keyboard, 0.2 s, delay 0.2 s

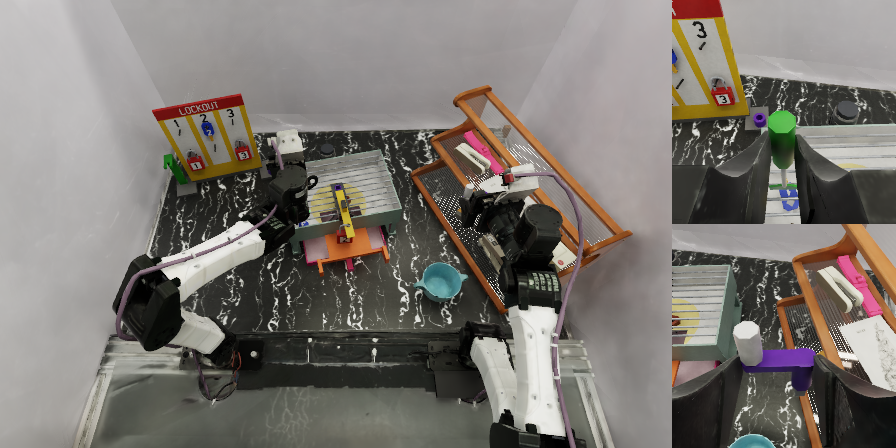R 292 660 459, -17 16 97, 98 1 17, 57. L -128 671 583, -19 5 98, 98 0 19, 18. Camera 962, -2 86 52, 100 2 0

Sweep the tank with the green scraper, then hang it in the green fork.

R> x41 L> d3 f17 w1 k1 e1 j1 x18
